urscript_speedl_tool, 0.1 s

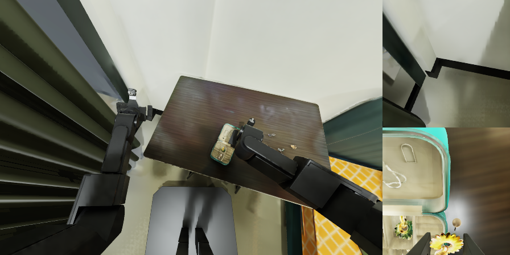R 226 568 215, 10 99 13, 88 -2 -48, 25. L -247 511 393, -10 55 83, 99 17 1, 99. Base. Camera 643, 2 88 48, 100 -2 0

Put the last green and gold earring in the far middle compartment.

speedl(in_tool([-0.076, -0.244, 0.006, 0.25, 0.25, -0.25]), a=5) # right
rq_move(199) # right
speedl(in_tool([0.000, 0.000, 0.000, 0.00, 0.00, 0.00]), a=5) # left
rq_move(3) # left
set_base([0.000, 0.000, 0.00])
